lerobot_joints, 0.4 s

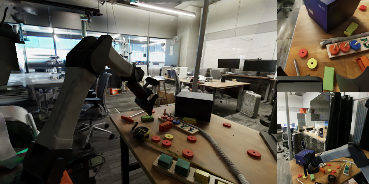R joints 24 122 96 -27 24 34, 495 172 48, 67 -15 -73, -28 -96 -7, 73. Camera -2 -329 316, 64 74 -22, 76 -65 1
{"j1.pos": 24.4, "j2.pos": 121.9, "j3.pos": 96.1, "j4.pos": -27.1, "j5.pos": 24.3, "j6.pos": 34.2, "grip.pos": 99}

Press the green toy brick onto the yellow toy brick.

{"j1.pos": 21.1, "j2.pos": 114.5, "j3.pos": 84.8, "j4.pos": -15.2, "j5.pos": 12.0, "j6.pos": 12.5, "grip.pos": 99}
